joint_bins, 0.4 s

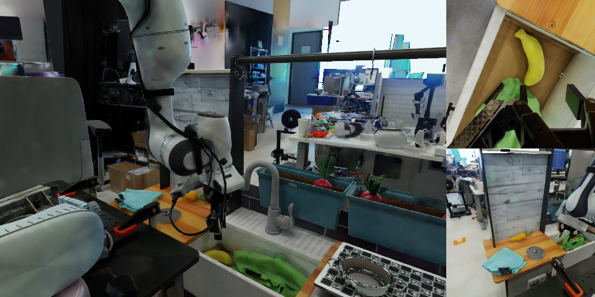R joints -22 56 5 -114 -3 177 47, 558 -136 23, 13 4 -99, 88 46 14, 44. Camera 23 -598 459, 74 62 -26, 64 -77 0

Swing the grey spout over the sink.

105 71 144 94 125 124 107 133
